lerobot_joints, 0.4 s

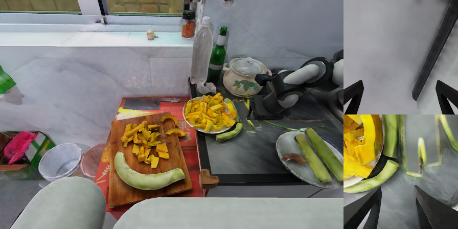R joints -91 53 -106 -96 123 26 19, 458 -218 93, 35 11 -93, 7 -99 -9, 39. L joints 38 46 -4 -76 43 28 -1, 61 380 -385, 0 0 -100, 25 -97 0, 89. Torso joints 514. Base. Camera 64 61 508, 70 0 -71, 0 -100 0
{"right_j1.pos": -91.0, "right_j2.pos": 53.1, "right_j3.pos": -105.7, "right_j4.pos": -95.8, "right_j5.pos": 123.1, "right_j6.pos": 25.5, "right_j7.pos": 19.0, "right_grip.pos": 43, "left_j1.pos": 38.2, "left_j2.pos": 45.6, "left_j3.pos": -3.6, "left_j4.pos": -75.9, "left_j5.pos": 42.8, "left_j6.pos": 27.7, "left_j7.pos": -1.2, "left_grip.pos": 99, "t1.pos": 514.5, "forward.pos": 0.0, "left.pos": 0.0, "turn_left.pos": 0.0}

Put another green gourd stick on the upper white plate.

{"right_j1.pos": -91.4, "right_j2.pos": 48.7, "right_j3.pos": -106.6, "right_j4.pos": -93.2, "right_j5.pos": 125.4, "right_j6.pos": 25.1, "right_j7.pos": 19.0, "right_grip.pos": 42, "left_j1.pos": 38.2, "left_j2.pos": 45.6, "left_j3.pos": -3.6, "left_j4.pos": -75.9, "left_j5.pos": 42.8, "left_j6.pos": 27.7, "left_j7.pos": -1.2, "left_grip.pos": 99, "t1.pos": 514.5, "forward.pos": 0.0, "left.pos": 0.0, "turn_left.pos": 0.0}
